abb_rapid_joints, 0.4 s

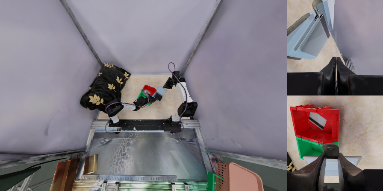R joints 2 88 85 -54 -13 35, 363 -234 229, 51 26 -82, -36 -80 -48, 20. L joints -60 100 43 55 -3 -57, 233 -134 186, 55 -83 -6, -43 -34 84, 1. Camera -165 -26 972, 49 3 -87, 0 -100 -4
T_ROB_R: MoveAbsJ [1.6,87.8,84.8,-53.9,-13.4,35.4], vmax, fine, tool0;
T_ROB_R: g_MoveTo 19.8;
T_ROB_L: MoveAbsJ [-60.0,100.5,43.1,54.5,-3.4,-56.7], vmax, fine, tool0;
T_ROB_L: g_MoveTo 0.7;

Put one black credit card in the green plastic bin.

T_ROB_R: g_MoveTo 15.4;
T_ROB_L: MoveAbsJ [-55.0,90.2,40.6,41.6,5.2,-50.0], vmax, fine, tool0;
T_ROB_L: g_MoveTo 0.0;
